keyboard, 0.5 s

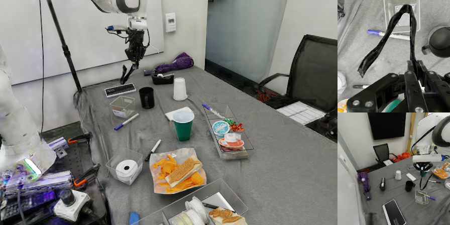R -179 359 922, -15 98 -16, 48 21 85, 8. Camera 632, -3 57 82, 100 5 0

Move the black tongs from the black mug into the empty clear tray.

> a11 f14 w1 i1 q5 x8
